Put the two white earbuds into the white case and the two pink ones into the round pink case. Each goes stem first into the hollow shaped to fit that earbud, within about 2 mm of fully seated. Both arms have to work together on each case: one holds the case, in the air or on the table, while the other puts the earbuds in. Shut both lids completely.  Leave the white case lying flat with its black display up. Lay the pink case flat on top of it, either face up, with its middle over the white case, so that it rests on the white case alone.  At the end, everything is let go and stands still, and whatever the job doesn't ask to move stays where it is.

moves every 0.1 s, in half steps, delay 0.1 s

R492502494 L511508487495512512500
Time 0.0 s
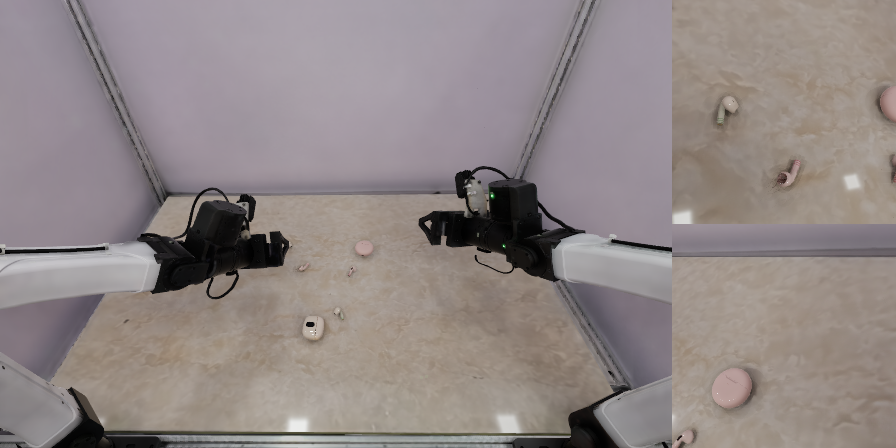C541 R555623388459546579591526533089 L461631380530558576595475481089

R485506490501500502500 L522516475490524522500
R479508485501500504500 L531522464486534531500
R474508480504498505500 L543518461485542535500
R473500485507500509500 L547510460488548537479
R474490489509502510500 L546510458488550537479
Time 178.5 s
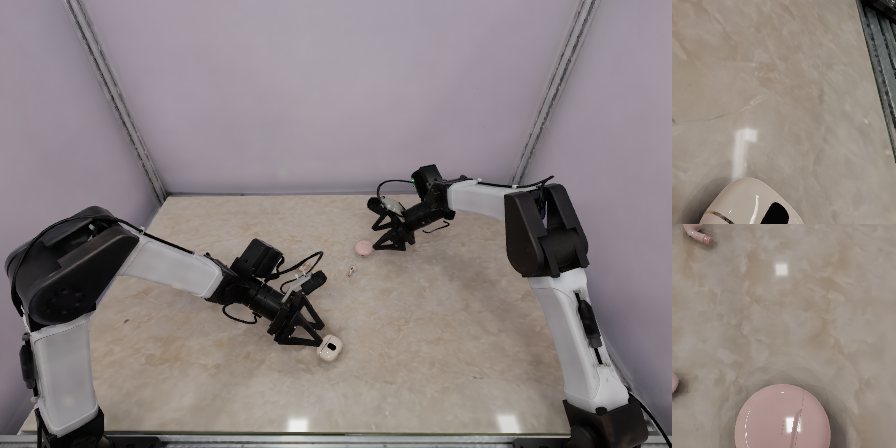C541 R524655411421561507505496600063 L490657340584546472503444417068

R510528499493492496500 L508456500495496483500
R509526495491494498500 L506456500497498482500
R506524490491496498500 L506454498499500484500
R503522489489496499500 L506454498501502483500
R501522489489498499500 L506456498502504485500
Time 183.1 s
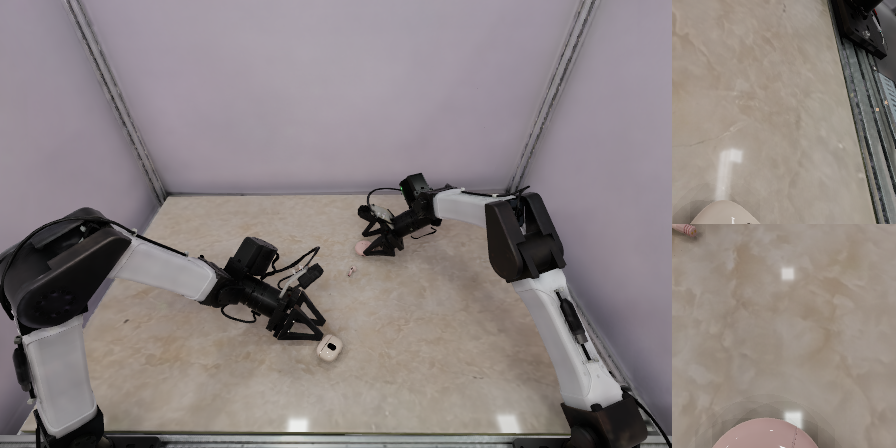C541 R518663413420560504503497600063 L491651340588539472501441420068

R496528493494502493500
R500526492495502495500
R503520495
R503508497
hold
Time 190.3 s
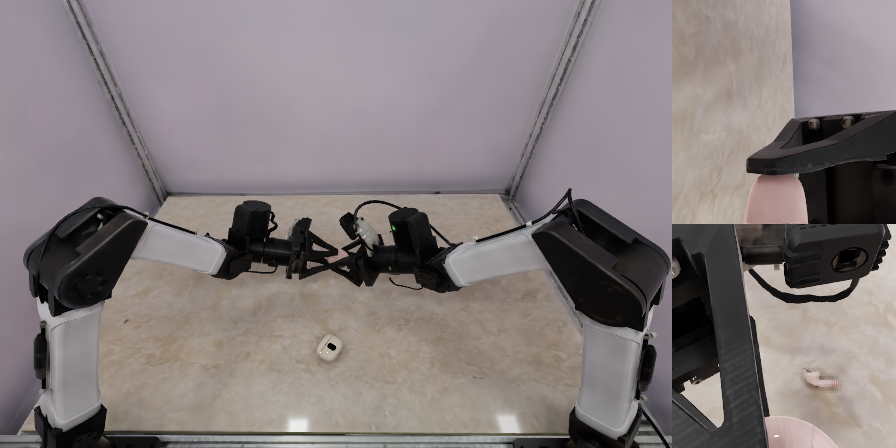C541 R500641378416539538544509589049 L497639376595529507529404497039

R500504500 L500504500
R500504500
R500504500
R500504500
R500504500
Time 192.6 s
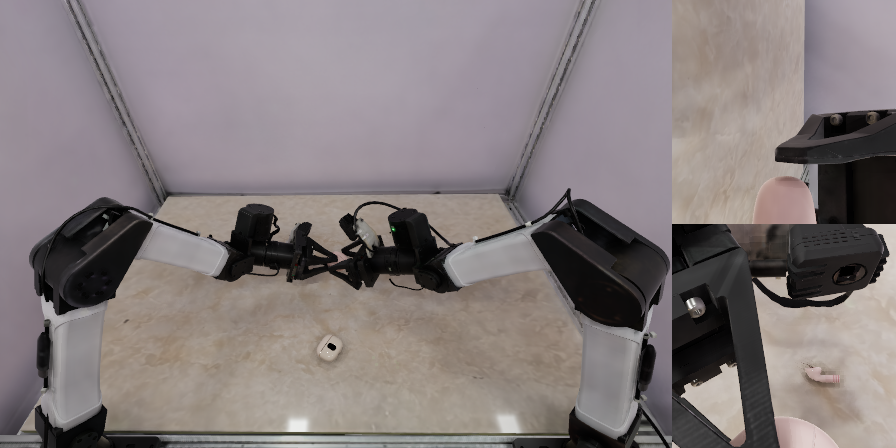C541 R500641378416540537544510589063 L498642376594532509532405500020

L501488498505504495490
L501488498505504495490
R523488492 L501488498505502496490
R544478479498500501500 L501488498507502496490
R561468466489506499500 L500484494516500498490
R574458452482510497500 L499480490525496499490
R567454443470516498500 L498476484536490502490
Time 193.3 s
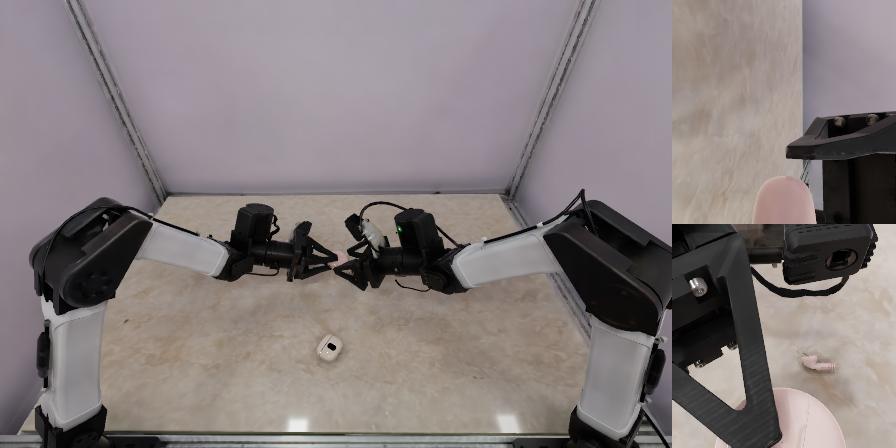C541 R505638376417541539546511588063 L497640376595530509531405497020

R564466438460520497500 L500476485547486503490
R559490437448526494460 L504476491554482506490
R558506440441530492460 L504478499557480504490
R552514442439532490460 L506482507557476504490
R547516439437532491484 L507482509559476504490
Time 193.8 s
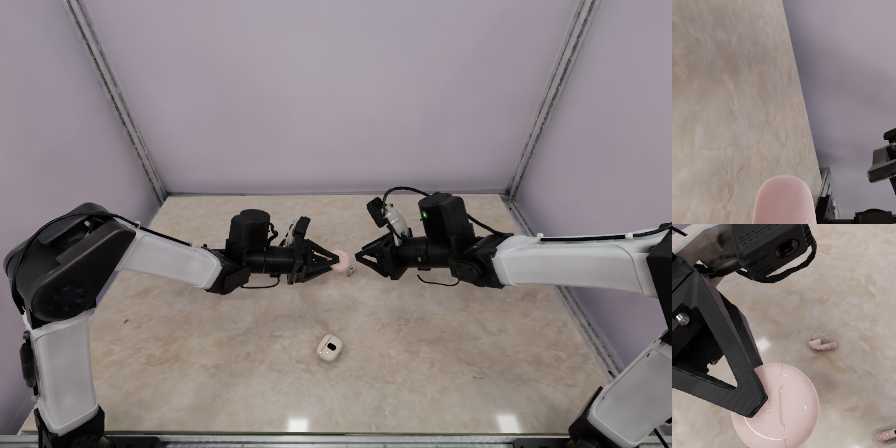C541 R513627369421546541555525579021 L499636371594528520532408477020

R540512443440534492491 L509478510561474503490
R536502450442536494500 L511474509561474503490
R528488459445538497500 L514470506563474501490
R524482462448538498500 L516466504562474499490
R523484464448540498500 L518466497562472499490
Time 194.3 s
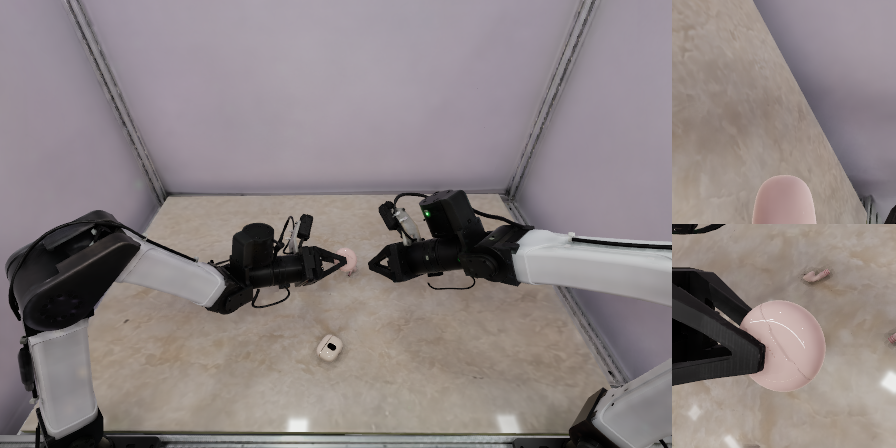C541 R518627361430560538569545557007 L503634370591520536537420452020

R521486465449540498500 L518470491560472498490
R516488468453538497500 L519476480554472499490
R513488473460534497500 L517484479548472499490
R512492478463530496500 L513498480537474500490
R513500482472524496500 L506510492528476503490
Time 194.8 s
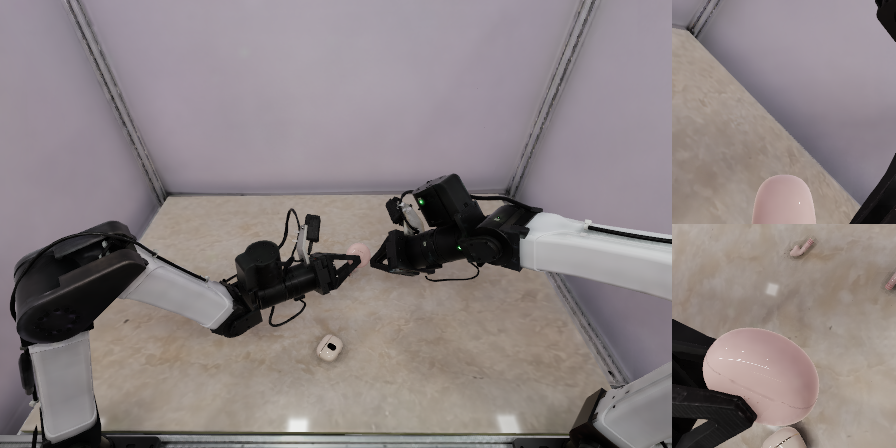C541 R518621357436568536577556531007 L509624363588503547538438432020

R510506485475518493500 L499520498520478503490
R507512488477514492500 L496526499514480504490
R504510491479512491500 L497528497510484506490
R502508491481510493500 L500532494508486506490
R503510489486508494500 L501534496506488507490
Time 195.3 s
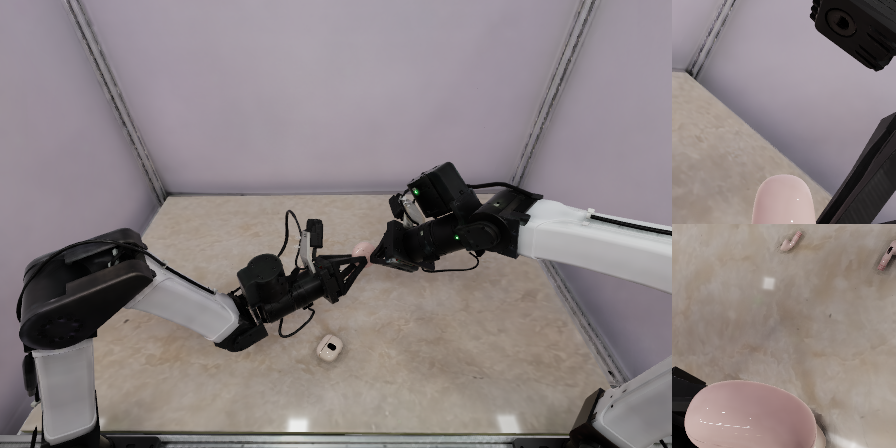C541 R517619357440572534579558518007 L511620360585494552541446427020

R501508489486506494500 L498538501504490507490
R500508492486506494500 L497540503502492508490
R497504497488506493500 L495540504500492508490
R500506494490504494500 L497540503498494507490
R502510491490504494500 L496540501498494507490
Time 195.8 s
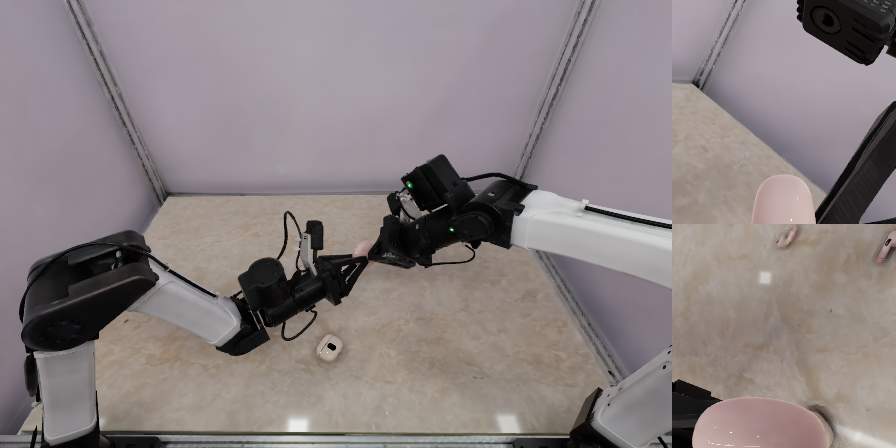C541 R516617358441574532580558513007 L511620360583492555544448427020

R506514490492502494500 L498540501498496507490
R506514490492502494500 L498538501498496507490
R506512490495502495500 L497526503498496507490
R506510490495502495500 L497508505
R504510491495502497500 L497496505
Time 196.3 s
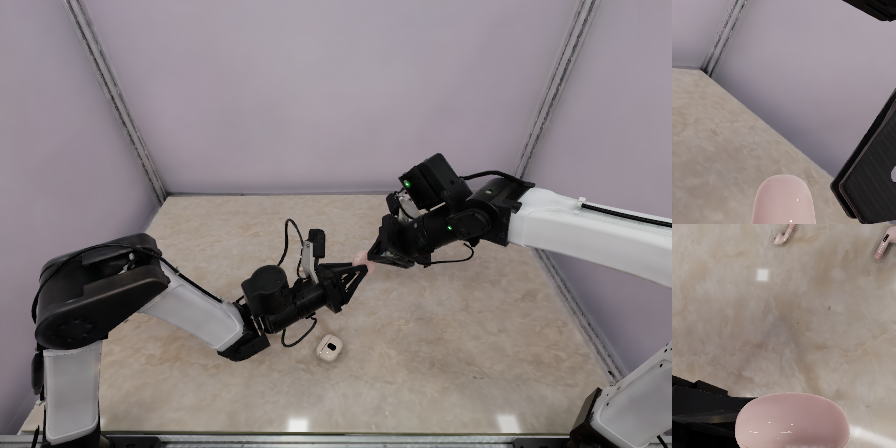C541 R516618357442575531581557512007 L511625359583496556546449428020

R504508493 L499496502
R503504497 L500496500
R504504499 L500496500
L500496500
L500496500
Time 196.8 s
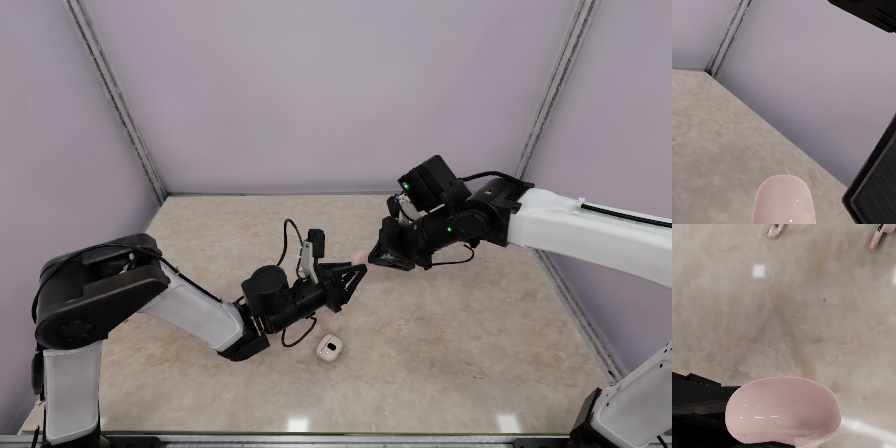C541 R517619357443577530582557510007 L511626360582496557547449428020

hold
L500496500
L502496499
L500496500
L500496500
L500494500
L500494500
L500492500
L500492500
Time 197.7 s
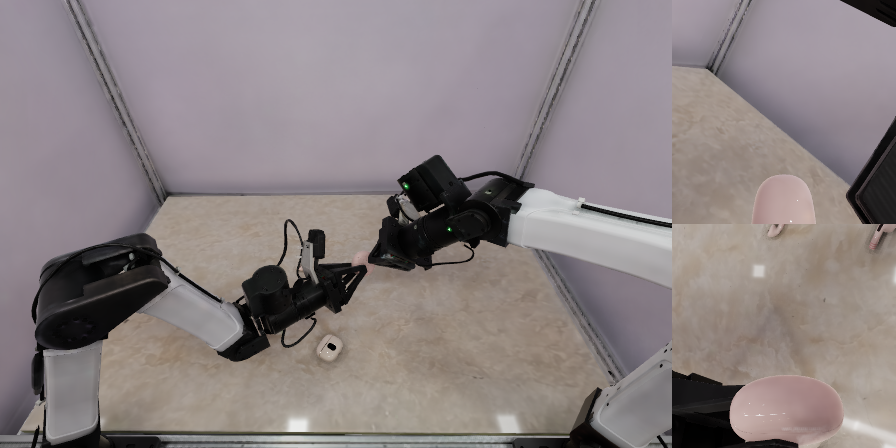C541 R517619356443577530582557510007 L511626360582497557547449428020

L500492500
L500492500
L500492500
L500494500
L500496500
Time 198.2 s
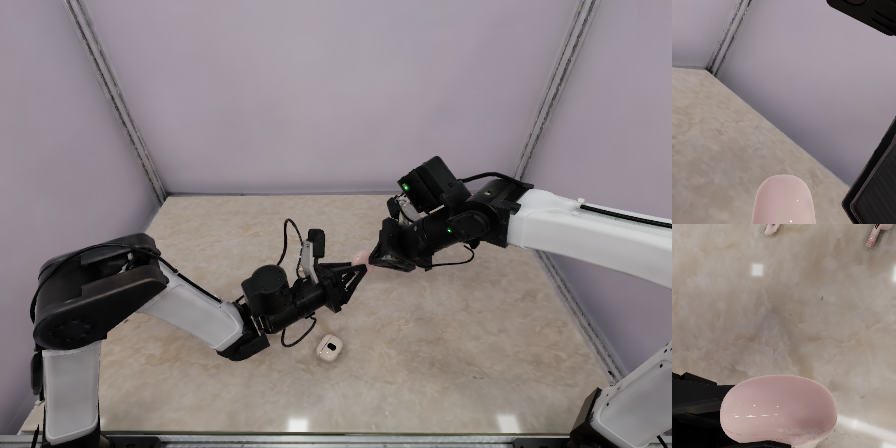C541 R517619356444577530582556510007 L511625360582496557547449428020

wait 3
R495500504
R492504509
R491508513
R488512516
R487518518
R485522519499498502500
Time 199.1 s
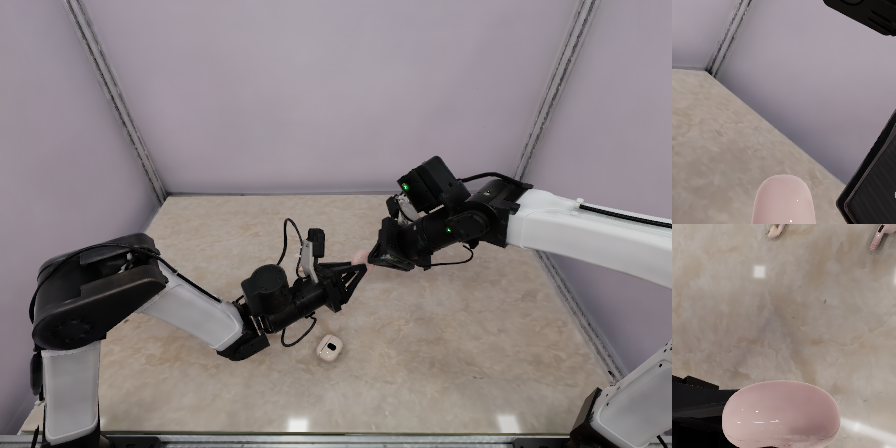C541 R516620357443576530582557510007 L511625360582496557547449428020

R487516518
R488512518
R490510515
R487508514
R487508518
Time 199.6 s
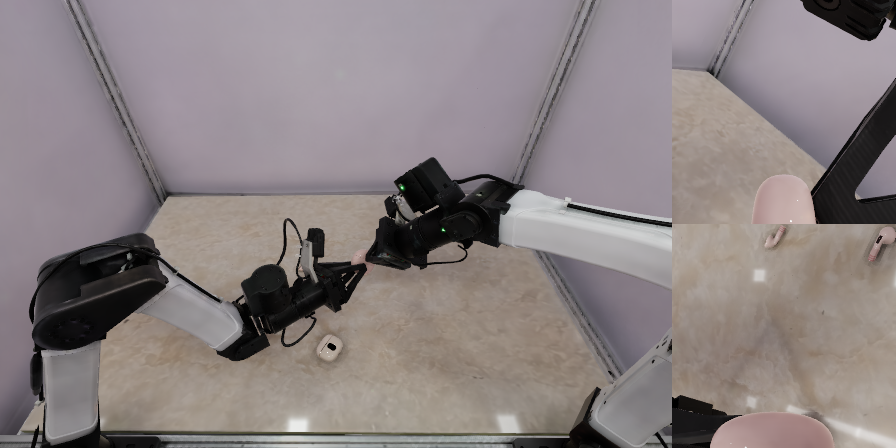C541 R516621360443576531582557509007 L511625360582496557548449428020

R486508523
R483506528 L503496497
R482504530 L503492497503504495490
R480502524 L503488495503504495490
R485500519 L505488495503504495490
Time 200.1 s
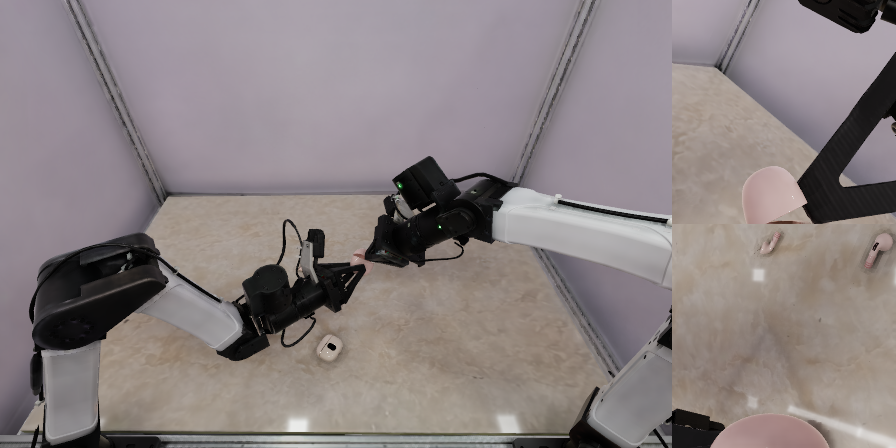C541 R515622363443576531582557508007 L510627361581498558550449430020

R490496515502494499500 L505488495503504495490
R494488514502494499500 L503490497503504495490
R496480514502494499500
R495482512502494499500 L501510502
R496490507500494500500 L499514504
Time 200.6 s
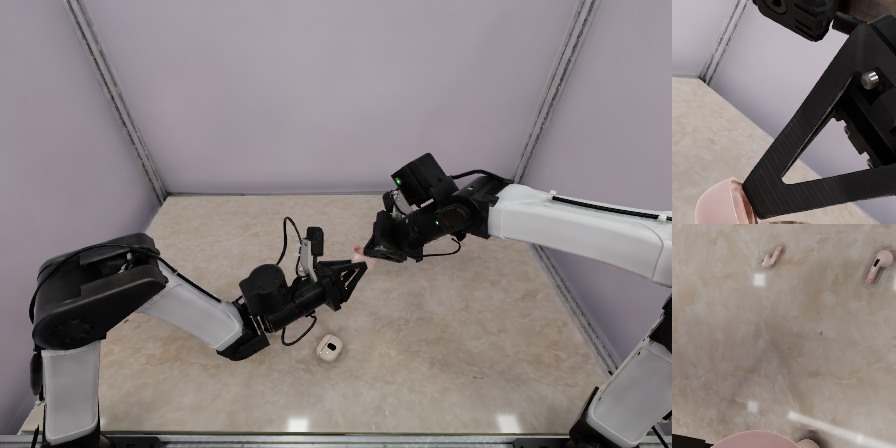C541 R515621365443576532581557508007 L511623359583493556545449427020

R494498502498494499500 L500516506497496505490
R494500500498494499500 L499514504497498505490
R494500500498492499500 L499514504497498505490
R492498500498492499500 L499514504497498505490
R494498500498494501500 L499514504497498505490
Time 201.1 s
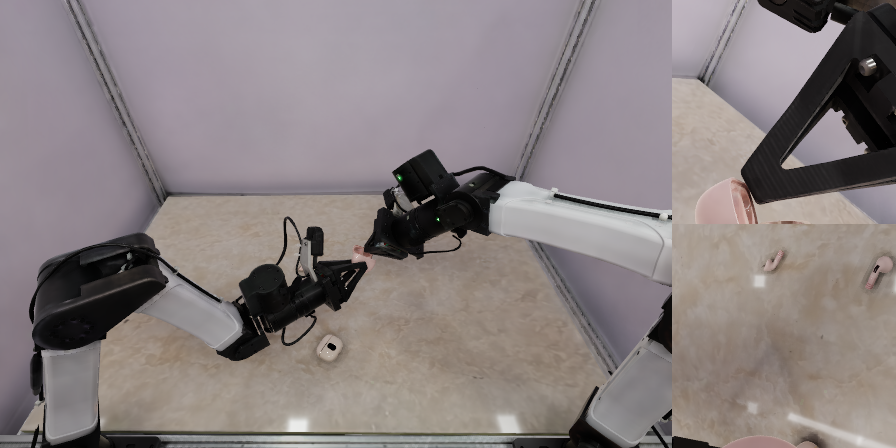C541 R515621366443576532582557509007 L511623359583493556545449427020

R496498499 L499514504
L499510504
L499508504
L499506504
L499502504
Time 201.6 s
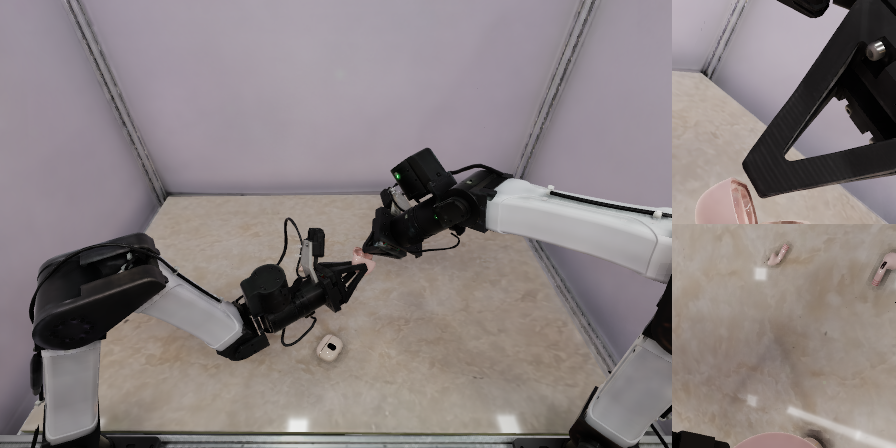C541 R515621366442576530581557510007 L511625359583495556546449427020

hold
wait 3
R513488501501502498518 L496500493502498501490
R525478501501504496518 L490498486503496503490
R532494516498512486512 L472488466510490506490
R533510530498518478500 L454478442517484510490
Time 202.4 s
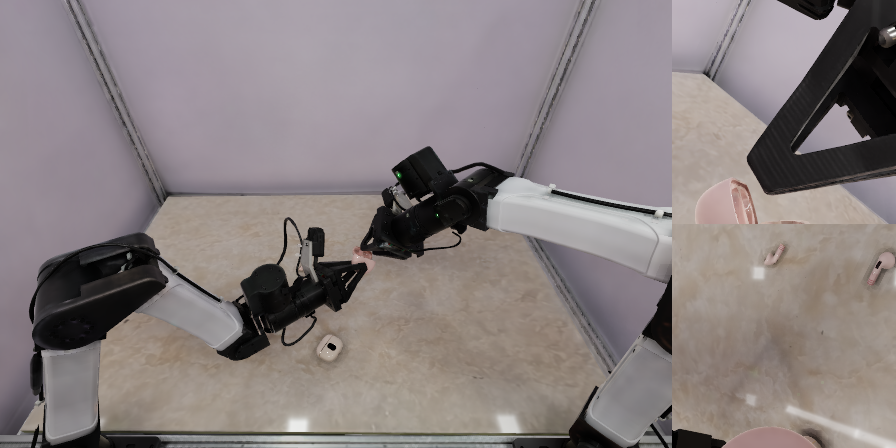C541 R516620366443577530582557509024 L511625360582495557547449428020

R528520534497520476500 L450470435519484509490
R515556539493524467500 L452444441524484504490
R510580543491528461500 L452434455523484500490
R505574538492528465500 L454448469518486499490
R497576534494526464500 L463456473516488499490
